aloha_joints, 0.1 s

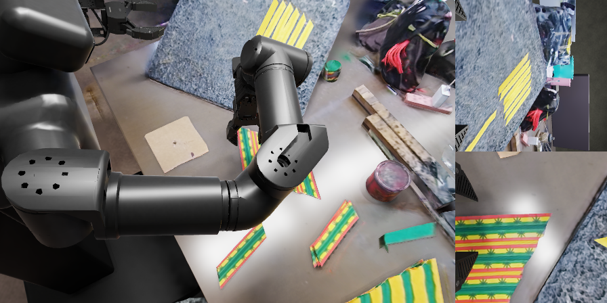R joints -80 -25 80 -91 -106 89 -27, 405 -58 91, 2 3 -100, 92 -39 1, 61. L joints 59 23 45 -142 44 13 -15, 351 383 216, 95 -16 -27, -17 -99 -1, 108. Camera 135 -485 885, 22 46 -86, 89 -45 -1
[1.036, 0.404, 0.786, -2.477, 0.772, 0.230, -0.266, 1.00, -1.396, -0.431, 1.398, -1.590, -1.849, 1.559, -0.464, 0.56]

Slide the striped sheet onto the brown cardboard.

[1.036, 0.404, 0.786, -2.477, 0.772, 0.230, -0.266, 1.00, -1.450, -0.389, 1.467, -1.556, -1.810, 1.538, -0.375, 0.56]
